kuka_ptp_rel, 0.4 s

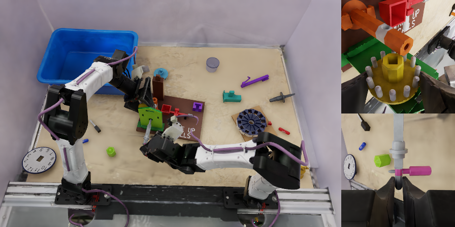R joints 74 91 47 3 25 84, 158 87 95, 59 52 -62, -12 -70 -70, 10. L joints -16 113 88 -57 45 -9, 315 88 122, -12 -70 -70, -12 -69 71, 70. Camera -158 -1 963, 47 0 -88, 2 -100 2

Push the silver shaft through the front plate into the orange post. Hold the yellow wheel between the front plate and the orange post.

R: GRIP(0.0)
L: PTP_REL {A1 -0.21, A2 -0.14, A3 -0.49, A4 0.59, A5 -0.05, A6 -0.27}
L: GRIP(55.7)
